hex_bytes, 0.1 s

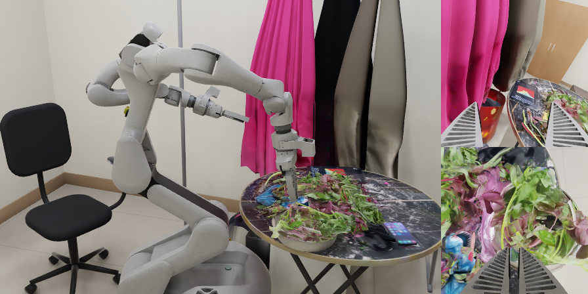R 256 727 1489, 19 98 -6, -32 1 -95, 15. L 109 623 2064, 94 34 0, 11 -32 -94, 118. Base. Camera 852, 0 34 94, 100 0 0

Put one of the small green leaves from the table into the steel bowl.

8B08C686D80580F805E86800800800800800800034800800800
